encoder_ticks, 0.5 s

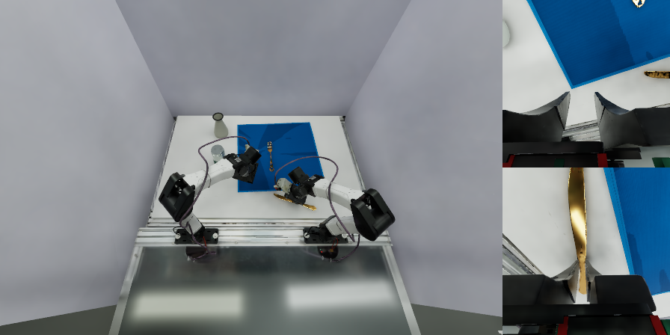R joints 34 76 35 -36 -7 -33, 170 -187 16, 11 23 -97, 93 -37 1, 11. L joints -46 93 69 -45 -12 -26, 256 73 105, 40 -12 -91, -29 -96 0, 43. Camera -181 43 972, 50 0 -86, 0 -100 0
2436,2913,2445,1642,1966,1672,11,1523,3107,2837,1539,1912,1752,43

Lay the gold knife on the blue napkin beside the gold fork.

2372,2848,2523,1646,1968,1719,0,1524,3106,2837,1539,1912,1752,44
